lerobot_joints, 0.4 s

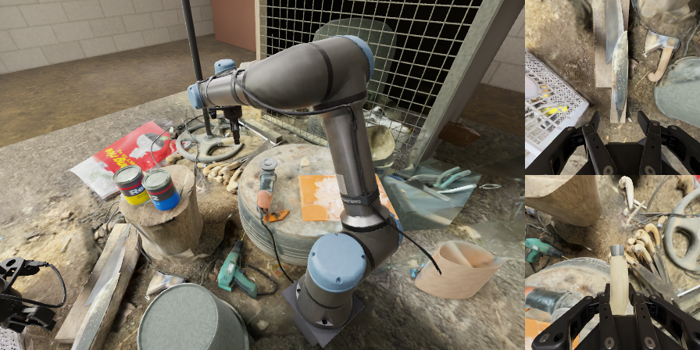R joints -89 -119 -82 -71 87 -64, 667 -470 335, -1 -3 -100, 90 -43 0, 36. L joints -73 -91 -138 -44 91 51, 375 309 232, -5 -3 -100, -56 -83 5, 74. Camera -135 -40 919, 61 -43 -66, -59 -81 -1
{"right_j1.pos": -89.5, "right_j2.pos": -119.5, "right_j3.pos": -81.8, "right_j4.pos": -70.9, "right_j5.pos": 87.4, "right_j6.pos": -64.2, "right_grip.pos": 41, "left_j1.pos": -72.5, "left_j2.pos": -91.3, "left_j3.pos": -138.0, "left_j4.pos": -43.7, "left_j5.pos": 90.8, "left_j6.pos": 51.4, "left_grip.pos": 84}

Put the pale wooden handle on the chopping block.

{"right_j1.pos": -71.2, "right_j2.pos": -123.2, "right_j3.pos": -78.9, "right_j4.pos": -71.4, "right_j5.pos": 87.0, "right_j6.pos": -39.6, "right_grip.pos": 10, "left_j1.pos": -72.5, "left_j2.pos": -91.3, "left_j3.pos": -138.0, "left_j4.pos": -43.7, "left_j5.pos": 90.8, "left_j6.pos": 51.4, "left_grip.pos": 85}
